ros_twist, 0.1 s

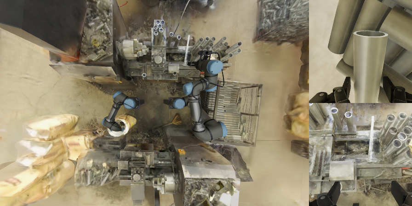R 372 -351 1329, 46 -3 -89, -2 -100 2, 87. L -439 607 317, 11 -48 -87, 27 85 -44, 59. Camera 51 10 2105, -4 -1 -100, 0 -100 1

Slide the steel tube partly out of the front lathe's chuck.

right_twist: {linear: {x: 0.000, y: 0.000, z: 0.000}, angular: {x: 0.00, y: 0.00, z: 0.00}}
right_gripper: {position: 0.087}
left_twist: {linear: {x: -0.006, y: 0.002, z: 0.023}, angular: {x: 0.00, y: 0.00, z: 0.00}}
left_gripper: {position: 0.062}
